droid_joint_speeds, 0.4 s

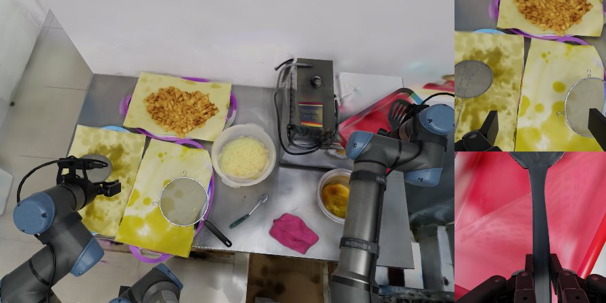R joints -100 -104 -74 -81 87 16, 605 -539 359, 18 -9 -98, -47 -88 0, 19. L joints -45 -54 -111 -84 70 40, 379 348 426, 48 0 -88, 2 -100 1, 87. Camera 164 -45 1307, 37 4 -93, 10 -100 0

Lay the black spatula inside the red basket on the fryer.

[-0.04, -0.15, 0.07, 0.08, 0.00, -0.03, 1.00, 0.00, 0.00, 0.00, 0.00, 0.00, 0.00, 0.00]
